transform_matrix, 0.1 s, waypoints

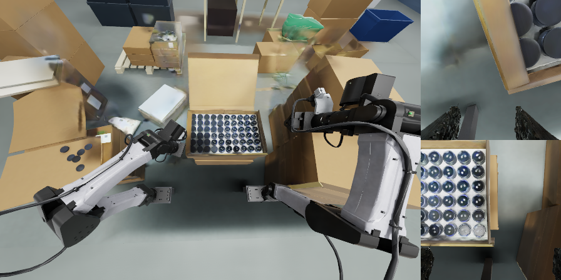R 273 -353 335, 43 3 -90, -1 -100 -4, 94. L 230 156 145, 20 -8 -98, -33 -95 1, 45. Camera 57 -1 752, 34 -1 -94, -2 -100 1
right matrix: 0.901 -0.009 0.434 0.273 -0.024 -0.999 0.029 -0.353 0.433 -0.037 -0.901 0.335; gripper: 0.094
left matrix: 0.924 -0.326 0.198 0.230 -0.316 -0.945 -0.082 0.156 0.214 0.013 -0.977 0.145; gripper: 0.045

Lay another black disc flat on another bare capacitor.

right matrix: 0.901 -0.008 0.434 0.273 -0.024 -0.999 0.030 -0.353 0.434 -0.037 -0.900 0.335
left matrix: 0.947 -0.267 0.181 0.220 -0.266 -0.963 -0.029 0.206 0.182 -0.020 -0.983 0.135
